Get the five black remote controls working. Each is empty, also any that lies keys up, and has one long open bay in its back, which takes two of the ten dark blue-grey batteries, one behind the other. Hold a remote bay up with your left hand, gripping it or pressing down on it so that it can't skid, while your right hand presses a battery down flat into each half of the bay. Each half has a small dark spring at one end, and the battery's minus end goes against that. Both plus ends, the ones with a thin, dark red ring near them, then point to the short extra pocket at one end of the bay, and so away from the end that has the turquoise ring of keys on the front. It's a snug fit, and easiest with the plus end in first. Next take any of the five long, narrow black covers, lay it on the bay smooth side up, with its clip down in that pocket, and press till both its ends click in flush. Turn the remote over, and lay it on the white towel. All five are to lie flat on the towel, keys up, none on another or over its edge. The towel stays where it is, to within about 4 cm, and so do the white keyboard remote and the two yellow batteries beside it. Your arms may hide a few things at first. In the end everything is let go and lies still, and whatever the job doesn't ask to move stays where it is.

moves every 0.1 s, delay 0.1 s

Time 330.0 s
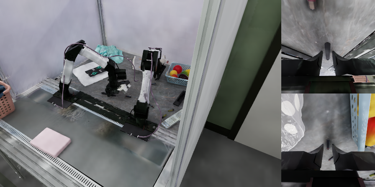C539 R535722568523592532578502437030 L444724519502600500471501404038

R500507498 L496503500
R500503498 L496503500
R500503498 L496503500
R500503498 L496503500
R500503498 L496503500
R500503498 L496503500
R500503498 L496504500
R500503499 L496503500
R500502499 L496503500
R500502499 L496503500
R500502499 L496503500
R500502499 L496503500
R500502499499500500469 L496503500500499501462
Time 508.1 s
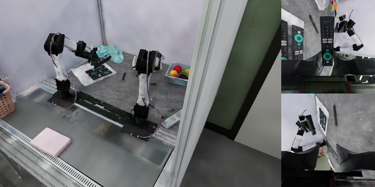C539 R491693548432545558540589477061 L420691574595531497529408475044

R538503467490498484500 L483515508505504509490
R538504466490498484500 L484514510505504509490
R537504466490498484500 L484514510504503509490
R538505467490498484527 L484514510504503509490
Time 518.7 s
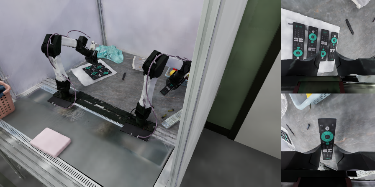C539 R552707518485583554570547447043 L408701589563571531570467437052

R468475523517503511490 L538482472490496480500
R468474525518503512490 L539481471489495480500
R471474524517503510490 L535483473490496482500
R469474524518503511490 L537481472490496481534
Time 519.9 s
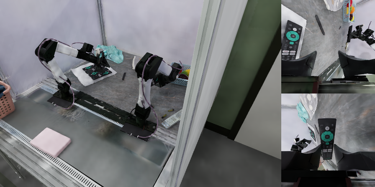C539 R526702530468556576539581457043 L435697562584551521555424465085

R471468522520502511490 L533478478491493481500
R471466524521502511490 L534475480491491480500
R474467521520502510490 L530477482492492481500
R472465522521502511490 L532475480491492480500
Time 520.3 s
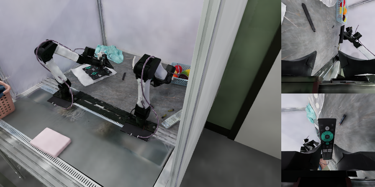C539 R517702534465545582526589462043 L444696552589543518546414477085

R471463522522502511490 L534473482491491479500
R474465520520502510490 L531475484492491481500
R474465520520502510490 L532478482490491481500
R478469520519504510490 L529480485489490481500
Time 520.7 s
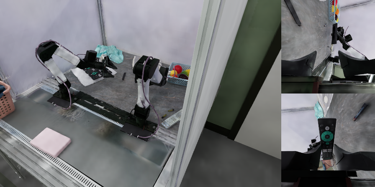C539 R508698538462531587513595472043 L453692543593532519534407487085

R478473518518505510490 L528482484489491482500
R485475514515504507490 L520483491492493485500
R489472512516504505490 L516481495494493486500
R493470511516505504490 L514481497495493486500
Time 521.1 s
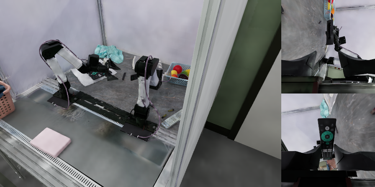C539 R501697541460522589503597477043 L460692537595525520526404497085

R491474509515504504490 L514484493495494488500
R489478507512503504490 L512488491495496489500
R492478507512503503490 L510489494496496490500
R493478506512503502490 L508488496497496491500
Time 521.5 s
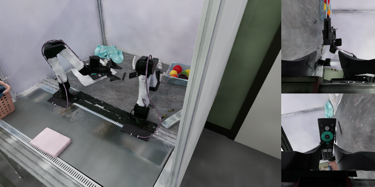C539 R498695544462514592497599484043 L464689534596518523518402503085

R493479505512503502490 L508489496497496492500
R493481504511503502490 L507489494497497492500
R493481503510502502490 L508490494497497492500
R495480502510502501490 L506491497498498493500
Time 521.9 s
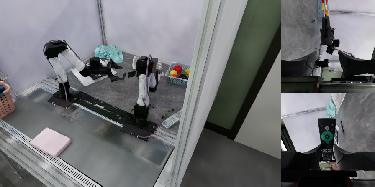C539 R496694545463510592494599487043 L466688533596516525515401505085

R498481501509502500490 L504491499499498494500
R499482501509502499490 L502490501499498494500
R499484500508501499490 L502491500500498495500
R498484500508501499490 L501492499500499495500
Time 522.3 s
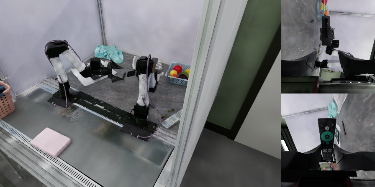C539 R495693546463508593492599489043 L467688532596514526512401507085

R498485500508501499490 L501493499500499496500
R498486500507501499490 L501494499500500496500
R499488500506501499490 L500497499
R500491500504500499490
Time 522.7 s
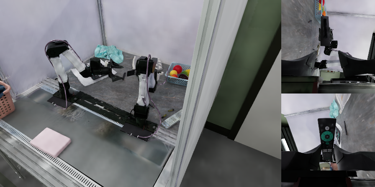C539 R495691546464504593492599492043 L468686532596510527509401507085

R501494500503500499490
R500496500
R500498500
hold
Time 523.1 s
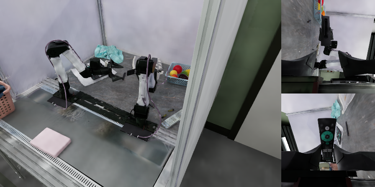C539 R495690546464502593493600495043 L468686532596509527508401507085

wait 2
L506503504501500502500
L512505508502500503500
L512504508502500503500
L516499510
L518493511503500500500
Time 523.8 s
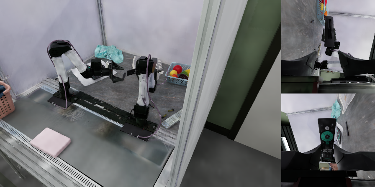C539 R495689546464502593493600495043 L469689532596513527511401508085

L519492511504500499500
L515493510504500500500
L512494509503500500500
L512493508503500499500
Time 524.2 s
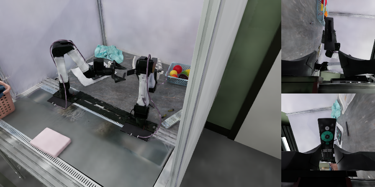C539 R495689546464502593493600495043 L472690533596513527512401507085

L514493509
L515494509
L515491509503500499500
L513489508503500498500
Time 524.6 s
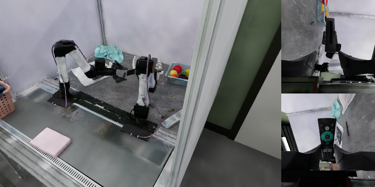C539 R495689546464502593493600495043 L474691534595514526512401507085

L510489507503500498500
L507492506
L506492506
L506491506
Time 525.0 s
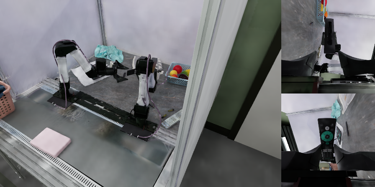C539 R495689546464502593493600495043 L476690534596513527512401507085

L506491506
L505492506
L503497504
L501502501
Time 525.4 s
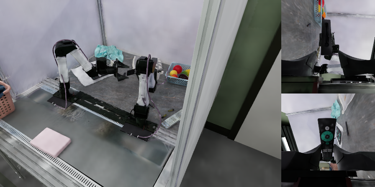C539 R495690546464502593493600495043 L478687536596511527510401505085

L500503499
L500502499
hold
hold
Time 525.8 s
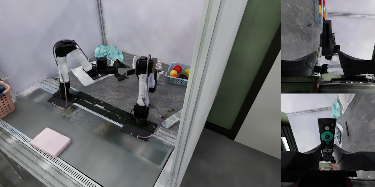C539 R495690546464502593493600495043 L478688536596512527511401505085

hold
hold
hold
L500499500500499500460
L500499500500499500460
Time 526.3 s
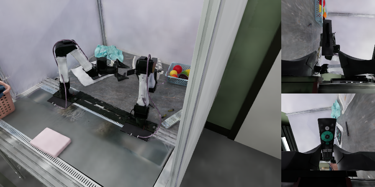C539 R495690546464502593493600495043 L478688536596512527511401505080

L500499500500499500460
L500499500500500500460
L500498500500500500460
L500498500500500500460
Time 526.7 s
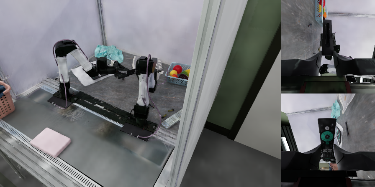C539 R495690546464502593493600495043 L478689536596512527511401505044

L500498500500499500460
R500499500500500500519
R500499500500500500519
R500499500500500500518
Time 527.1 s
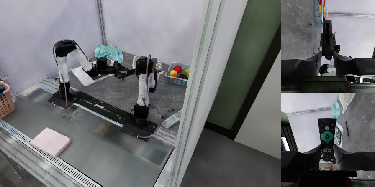C539 R495689546464502593493600495051 L478689536596513527512401505044

L499496501
L500494501
L500494501
L500494500
R506501486 L489495497
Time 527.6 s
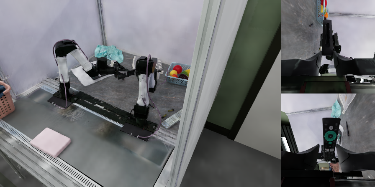C539 R495689546464502593493600496061 L478690536595514527513401505044

R512501472 L478495494
R511502470 L476496492
R510506464498497498500 L474502491503501501490
R506508464498493496500 L478507491506501505490
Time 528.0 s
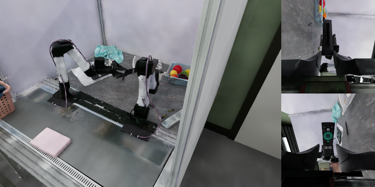C539 R499688541467501594493600496061 L474687535595512528511401505044

R503512465496488491500 L479514491510501509490
R501516469494484487500 L481518491513500513490
R495520474492480484500 L483523492515500515490
R494523477490478483500 L484529490516500518490
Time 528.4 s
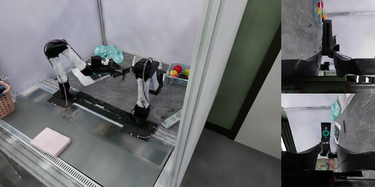C539 R503687533461504592504600497061 L469684534595512529514401495044

R496524478490478483500 L484534489516500519490
R496527475488478483500 L483536490516500520490
R495529472487478484500 L483536491516500520490
R494529470487477485500 L482535492517500519490
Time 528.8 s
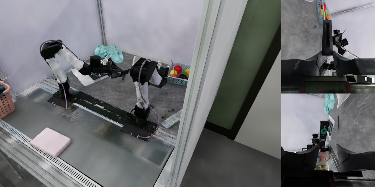C539 R505689530448518584526596496061 L466687532593518532525405480044

R493528467487477486500 L482534492517500519490
R492528465487477486500 L481534492517500519490
R492530464486478488500 L482533493517499519490
R492530463486479488500 L481532494517499519490
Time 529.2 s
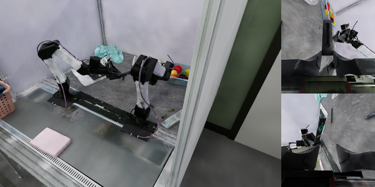C539 R506691527440533573545589497061 L464690531591523535535412468044

R494528465487480486500 L481533495517499519490
R496525466487480485500 L480533495517499520490
R497522468488480485500 L480532496518498519490
R497521469487480485500 L480532495518498519490
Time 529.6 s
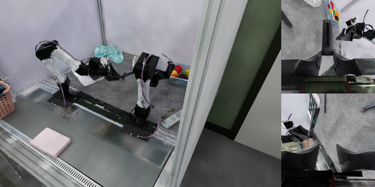C539 R508697520436551558563578501061 L460694529587529540547425453044

R496521469487479485469 L480530497518498519490
R496521469487479485469 L479530498518498519490
R497520470487480485477 L479529499518498519490
R499520470486480485500 L480528499518498518490
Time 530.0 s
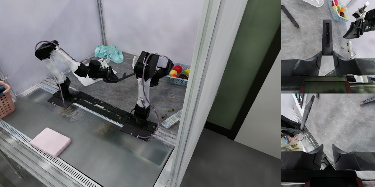C539 R509700515439566543576564510031 L457698527583534545556441442044

R499519471486480485500 L480527499519498518490
R500519471487481484500 L480527499519497518490
R501519470487481484500 L479529500519497519490
R501518470487481484500 L479531501519497520490
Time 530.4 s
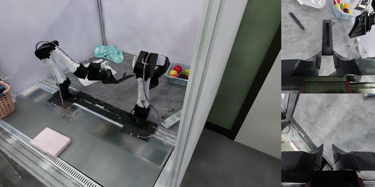C539 R511704510446579529584549521031 L454700525579534551561456434044

R502516470487481483500 L479532502519497521490
R502515470487482483500 L479531502519497521490
R503514469487482482500 L481529502520497520490
R503514467488482482500 L482527502520496519490
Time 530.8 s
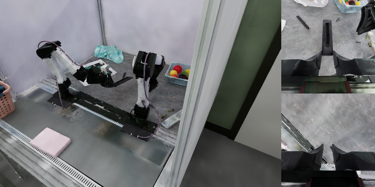C539 R512707507459590516587534535031 L450704523574536556566476429044

R503515465487482482500 L485530503516496516490
R503516464486482482500 L487532504512497512490
R505516465486483482500 L489532505508497508490
R506516466487484482500 L491529504506497505490
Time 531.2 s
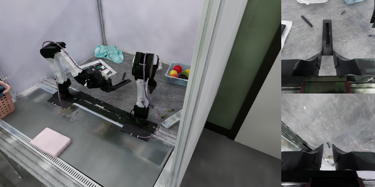C539 R513709503473596506586521547031 L448710523570538561568493427044

R505513471489488487500 L490525503505498504490
R505511473490488487500 L489524504504498504490
R505511476491489488500 L488523505503498504490
R504512475490489488500 L488523505503498504490
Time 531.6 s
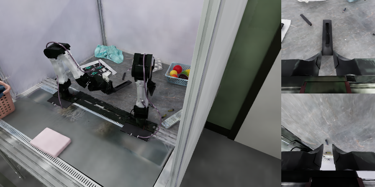C539 R515711498490599497580510559031 L449714522569536563569495427044

R503510478491492491500 L487522505503498505490
R504509479491493491500 L486521505503498505490
R504510478491493491500 L486520505503498505490
R503511476491491490500 L486521505503498505490
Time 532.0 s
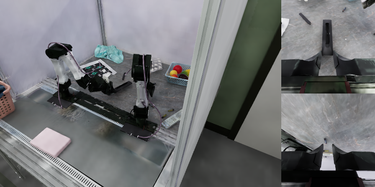C539 R516713496500600495576504565031 L449716522569536563569494427044

R503510476490491490500 L485522505504499505490
R503508479491494493500 L485520505504499506490
R503506482492497495500 L485518505503499506490
R502506483493499497500 L486515505503498505490
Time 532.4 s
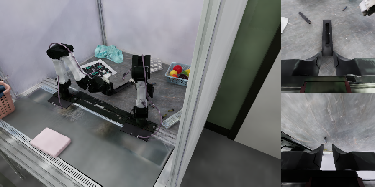C539 R516714494507599493571500571031 L449718523569536563569494427044

R501506482493499498500 L486515505503498505490
R500506482492499499500 L486515505503498505490
R499506482492499499500 L487514504503499505490
R499505485493499500500 L491510502502499504490
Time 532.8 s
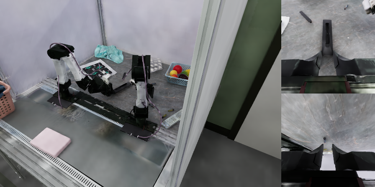C539 R517714494509599493570498571031 L448719523568536563569496428044

R499503488494500500500 L496504501
R500502491495500500500
R500501494497500500500
R500501496
